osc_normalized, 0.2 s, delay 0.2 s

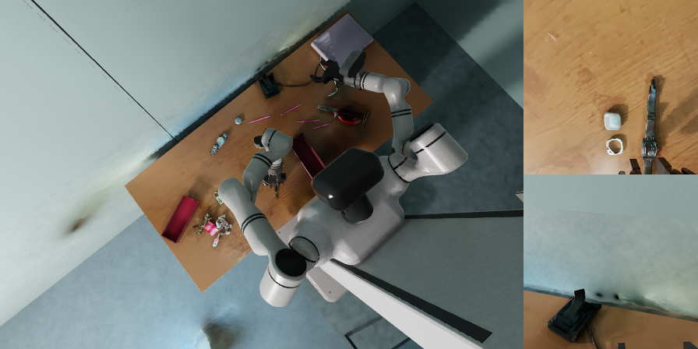R 425 -339 130, 79 19 -58, 25 -97 3, 64. L 204 61 27, -24 15 -96, -53 -85 0, 25. Camera 118 199 1213, 12 -10 -99, -63 -77 0

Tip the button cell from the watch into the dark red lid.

[0.000, 0.000, 0.000, 0.000, 0.000, 0.000, -1.00, 0.005, 0.003, -0.033, 0.033, 0.034, 0.003, 0.22]
